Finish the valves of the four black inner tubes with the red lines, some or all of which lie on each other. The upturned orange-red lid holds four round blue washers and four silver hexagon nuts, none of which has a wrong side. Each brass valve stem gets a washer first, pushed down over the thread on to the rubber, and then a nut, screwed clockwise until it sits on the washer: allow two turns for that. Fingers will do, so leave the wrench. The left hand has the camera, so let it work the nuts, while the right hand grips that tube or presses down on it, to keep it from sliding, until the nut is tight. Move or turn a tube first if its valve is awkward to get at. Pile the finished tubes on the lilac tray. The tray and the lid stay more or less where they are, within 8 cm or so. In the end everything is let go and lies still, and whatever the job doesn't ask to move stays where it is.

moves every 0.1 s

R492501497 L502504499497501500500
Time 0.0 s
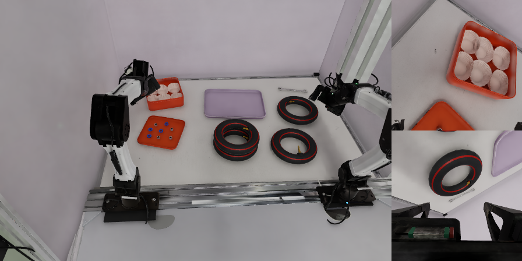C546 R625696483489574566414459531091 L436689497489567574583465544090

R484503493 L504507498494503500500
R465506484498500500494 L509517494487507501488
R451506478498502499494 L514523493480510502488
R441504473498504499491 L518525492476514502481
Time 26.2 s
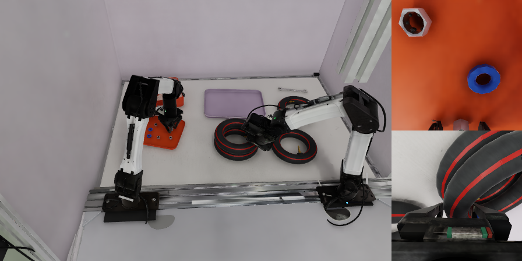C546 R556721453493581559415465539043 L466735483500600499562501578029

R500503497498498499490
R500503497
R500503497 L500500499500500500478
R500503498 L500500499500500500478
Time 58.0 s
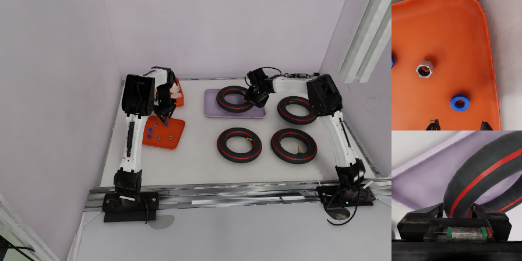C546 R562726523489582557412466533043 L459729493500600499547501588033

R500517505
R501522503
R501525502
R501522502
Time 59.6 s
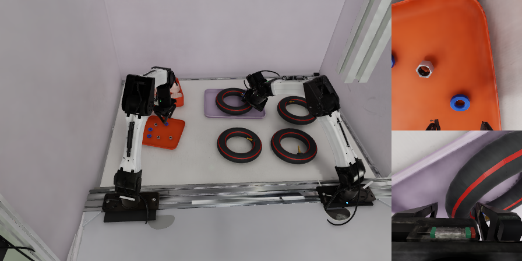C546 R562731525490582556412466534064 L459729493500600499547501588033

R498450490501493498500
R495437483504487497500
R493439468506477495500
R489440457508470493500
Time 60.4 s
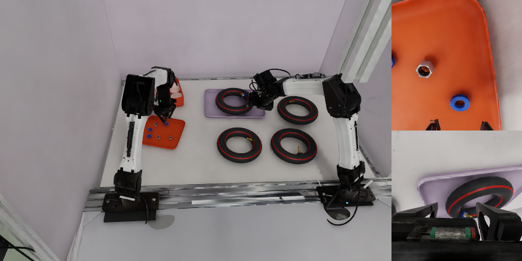C546 R562719504480582553402480494064 L459729493500600499547501588033

R475470453516461496500
R475468453517461497500
R474467454518461497500
R474469453517460497500
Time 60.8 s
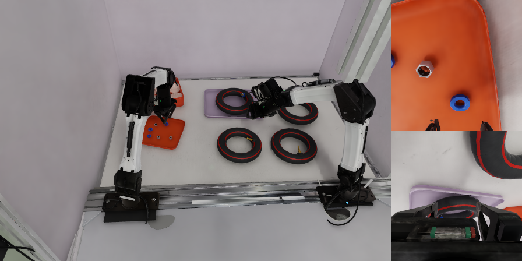C546 R559718490469580551408488464064 L459729493500600499547501588033

R475473452517460497500
R476475450516461497500
R477476448516461497500
R477476448516461497500
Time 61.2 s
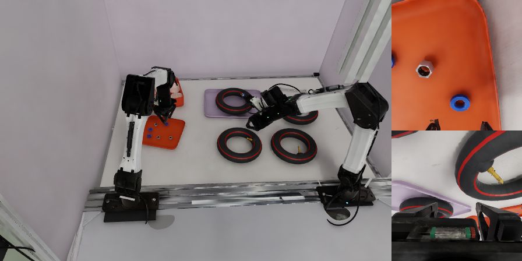C546 R555717474456578545428500430064 L459729493500600499547501588033

R477476448516461497500
R478478447515461497500
R479482446514461496500
R481484445514461496500
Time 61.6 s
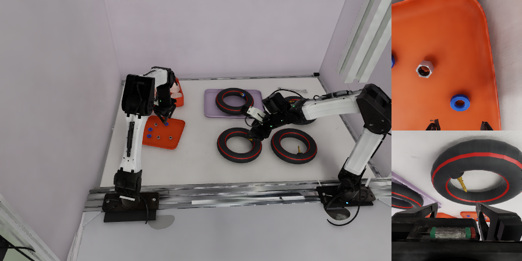C546 R551715461448577538453512413064 L459729493500600499547501588033

R483490446514461496500
R486496446514461496500
R488503450513463497500
R487506455513465498500
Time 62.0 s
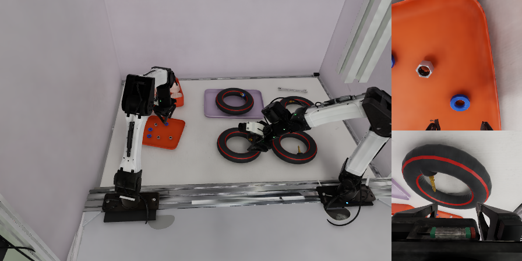C546 R548717446443578527486523404064 L459729493500600499547501588033

R487505463512469501500
R486501470511473503500
R487498478508479505500
R487495483506483505500
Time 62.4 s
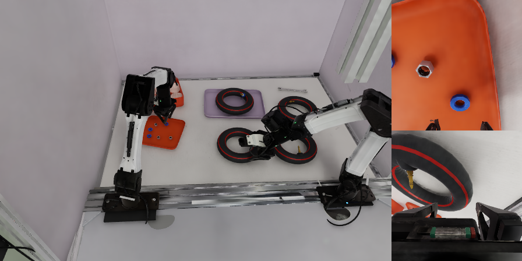C546 R547722437440578519512532406064 L459729493500600499547501588033

R489493488504488505500
R490492490502491504500
R492494490501493503500
R493494490500494503500
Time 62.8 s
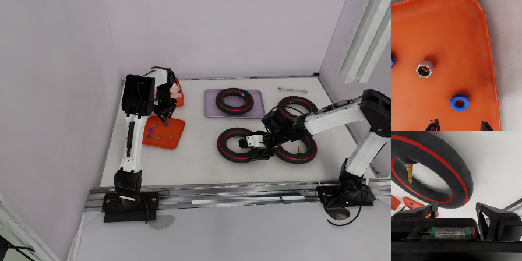C546 R546722437439577519515535408064 L459729493500600499547501588033

R493494490500495503500
R493494491499495503500
R494495492499496503500
R496496495499497502500
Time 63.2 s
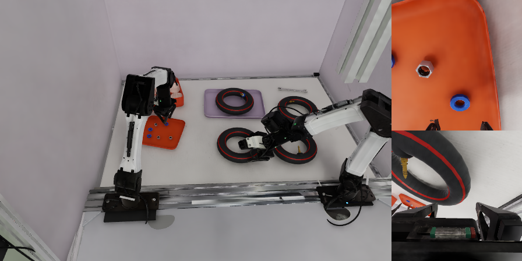C546 R545722435437576517518535408064 L459729493500600499547501588033

R498496498
R499497499
R499497500
R500497501
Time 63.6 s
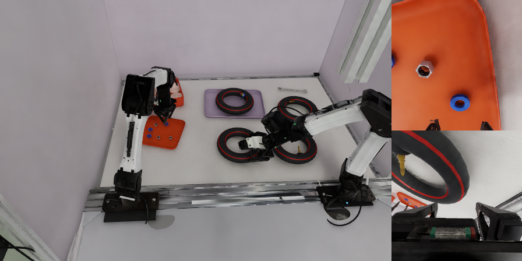C546 R544721434436575515519535408064 L459729493500600499547501588033

R500497501
R500497501
R500497501
R500497501
R500497501
R500498501
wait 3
R500509502 L500508500
R500516503 L500514500500499500500
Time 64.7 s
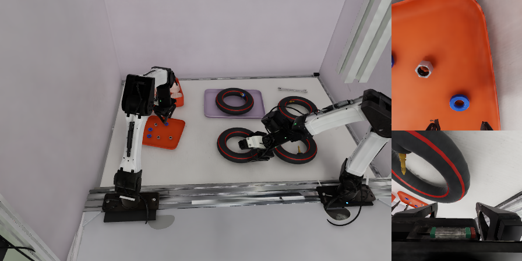C546 R544721434435575515519535408064 L459729493501600499547500588033

R500518504 L499517500
R501525503 L499521497
R502528502 L498522494497499501500
R502526502 L499522494497499501500
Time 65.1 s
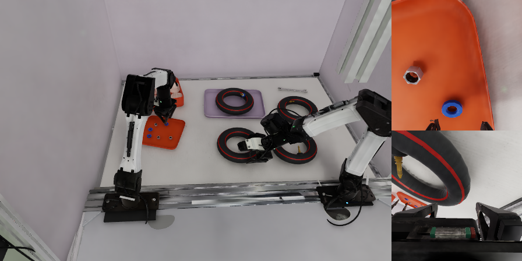C546 R543724435435574516519536409064 L460731495501600502547498588033

R502521502 L498520493497499501500
R502518502 L498518493496499501500
R503519502 L497517492496499501500
R504522502 L498515492496499501500
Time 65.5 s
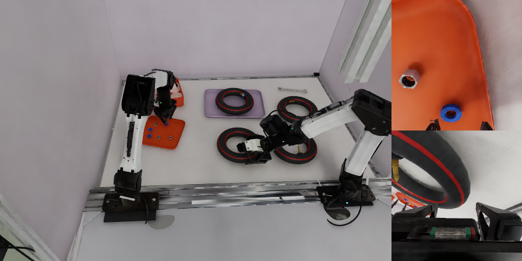C546 R542726435434574516519537409064 L460732495501600503547497588033

R504524502 L498515492496499501500
R504521502 L498515491495499501500
R504517502 L498514492495499501500
R504514502 L498511495497499501500
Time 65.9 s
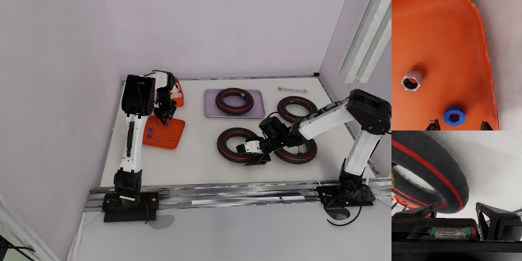C546 R542728435435574516519536409064 L460733494501600502547498588033

R505514501 L499510495497499501500
R505515500 L499509496497499501500
R506515500 L499507498
R506514500 L499503500
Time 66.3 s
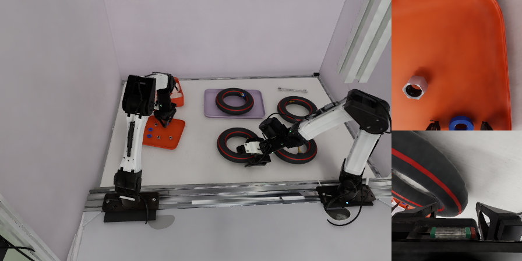C546 R543730436435575515519535409064 L459735493501600499546501589033

R503508500
hold
hold
hold
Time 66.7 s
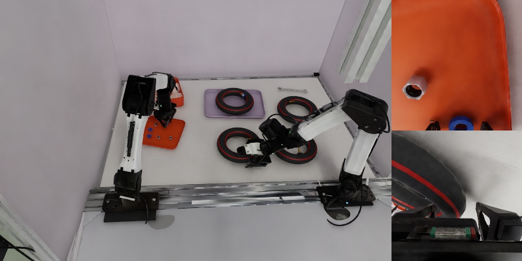C546 R544732436436575515519535408064 L459735493501600499546501589033

hold
hold
R500500500500500500471 L500499501500500500482
R500500500500500500471 L500499501500500500482
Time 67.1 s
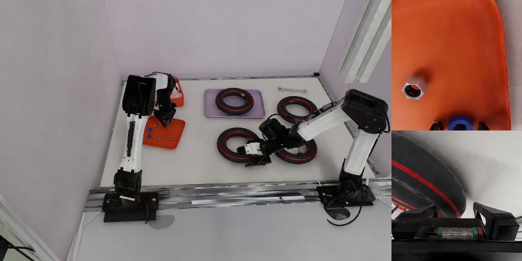C546 R544732436436575515519535408055 L459735493501600499546501589028

R500500500500500500480 L500499500500500500488
R501501499500500499492
R501501499500500499492
R501501499500500499492
R501502499 L500494499500500500506
R501504499 L500489499
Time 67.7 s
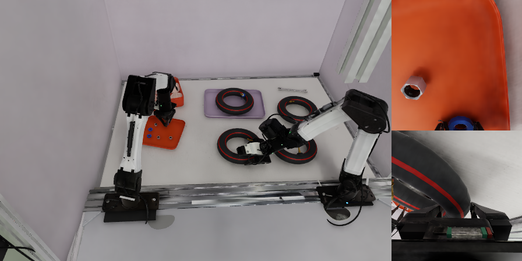C546 R543731436435575515519535409044 L459735493500600498546501589019

R501504500 L505470497503504498500
R502504500 L510452497506508495500
R502503500 L519432495512515490500
R502503499 L528413494517521485500
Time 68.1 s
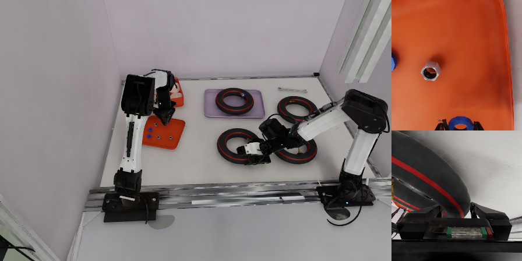C546 R543731436435575515519536409044 L460728491503600499550500587019

R502503499 L541411489521526482500
R502503499 L550423482521529481500
R502503499 L561451472519530481500
R502504499 L569474468518530481500
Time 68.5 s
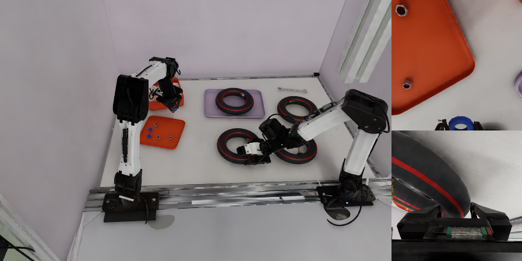C546 R543731436435575515519536409044 L473707485519597514567477571019

R502503500 L576487468519530481500
R502503500 L581487472522530479500
R502503500 L584483476524529477500
R502503499 L585479478526528476500
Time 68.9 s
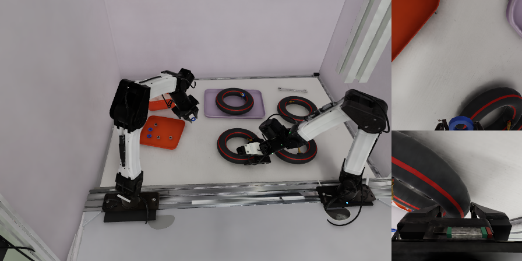C546 R543731436435574516519536409044 L494709471537592516578460548019

R502503499 L585478479526527475500
R502503499 L585477478526527474500
R502503499 L583480477526528474500
R502503500 L582481477526528473500
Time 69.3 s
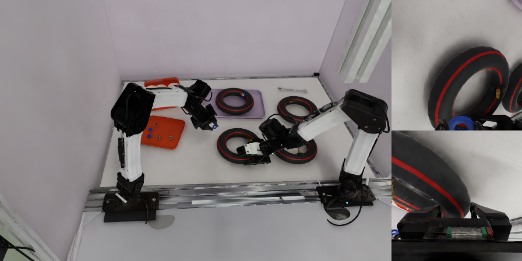C546 R543731436435574516519536409044 L517711461555581517579442521019

R502503500 L576493480526527474500
R502503500 L572505482525527474500
R502503499 L561514491521521478500
R502503499 L552515497517516482500
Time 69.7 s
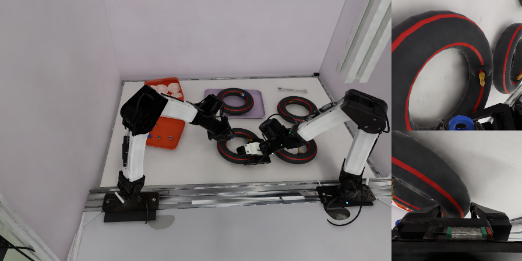C546 R543731436435574516519536409044 L533717455569570515571430498019

R502503499 L542501503514511485500
R502503499 L536489506512508486500
R502503499 L528482506511506488500
R502503499 L525479506510505489500
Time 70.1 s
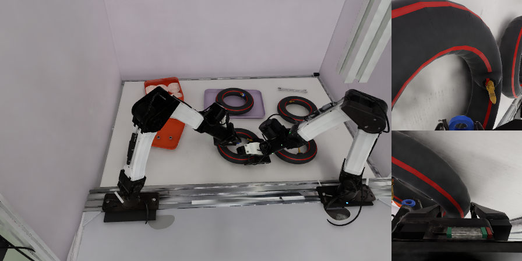C546 R543731436435574516519536409044 L540725454573567514568428491019

R502503499 L521475506509505489500
R502503499 L519475505509505490500
R502503499 L516475505508504491500
R502503499 L515477504508504491500
